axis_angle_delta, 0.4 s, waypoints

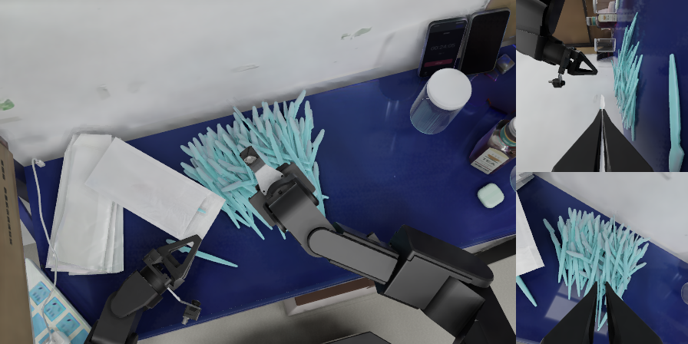R 502 -31 119, 52 5 -85, 41 -89 19, 12. L 435 133 89, 49 -87 1, 1 -1 -100, 1. Camera 219 74 1221, 27 -7 -96, -25 -97 0

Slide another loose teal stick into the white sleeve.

right position: -0.8 -5.4 -1.9; rotation: -0.57 0.17 -0.80 6.7; gripper: 1.2
left position: 0.0 0.0 0.0; rotation: 0.52 0.41 -0.75 0.1; gripper: 0.0
